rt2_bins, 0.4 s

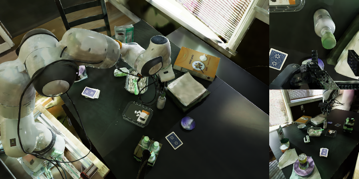R 604 -277 215, 6 -19 -98, 98 21 2, 48. Camera 82 -510 1086, 40 34 -85, 64 -76 0

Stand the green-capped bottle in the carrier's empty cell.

0 128 127 127 128 127 128 113
